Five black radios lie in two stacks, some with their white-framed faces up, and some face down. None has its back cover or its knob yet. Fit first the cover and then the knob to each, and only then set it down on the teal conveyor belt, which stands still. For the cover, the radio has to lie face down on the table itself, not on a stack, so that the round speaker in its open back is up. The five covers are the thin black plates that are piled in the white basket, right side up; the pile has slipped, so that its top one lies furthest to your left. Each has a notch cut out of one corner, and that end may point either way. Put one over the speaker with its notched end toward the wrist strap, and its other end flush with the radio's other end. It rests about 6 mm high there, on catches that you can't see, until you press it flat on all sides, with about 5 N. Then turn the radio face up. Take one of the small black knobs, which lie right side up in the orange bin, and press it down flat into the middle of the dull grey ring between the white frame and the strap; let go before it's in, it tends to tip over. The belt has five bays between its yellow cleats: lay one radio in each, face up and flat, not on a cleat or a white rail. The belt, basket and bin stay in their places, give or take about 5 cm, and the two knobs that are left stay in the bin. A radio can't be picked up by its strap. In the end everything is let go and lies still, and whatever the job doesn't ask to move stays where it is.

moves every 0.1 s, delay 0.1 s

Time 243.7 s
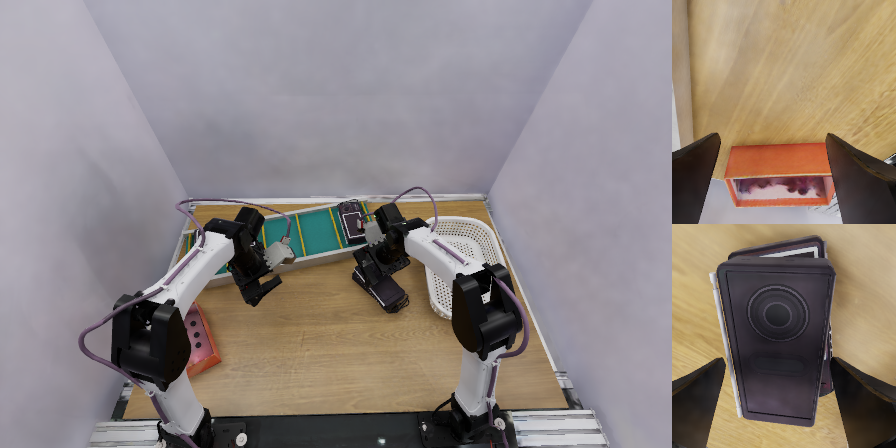C551 R526705364472593524582510556086 L440696347510599502548497412086

R501511498507502489500
R503506500506502492500
R505503501504503495500
R504500501503503497500
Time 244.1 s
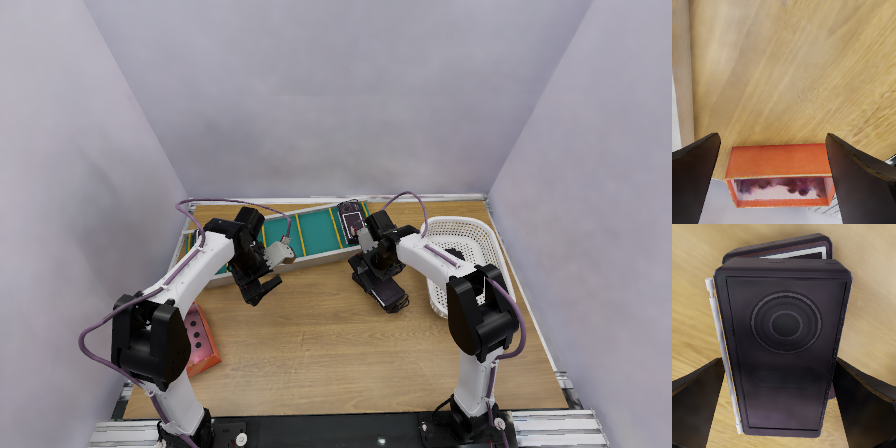C551 R525708363480594527582501557086 L440696347510599502548497412086

R502500499502502498500
R502500498502502499475
R501500498501501499475
R501500497501501499482
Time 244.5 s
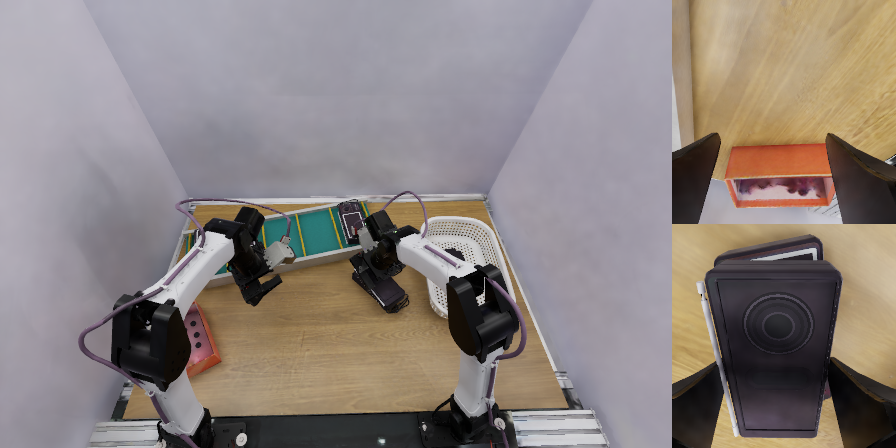C551 R526708364482594529583499556078 L440696347510599502548497412086

R501500498500501499486
R500500498500500499485
R500500498500500500485
hold
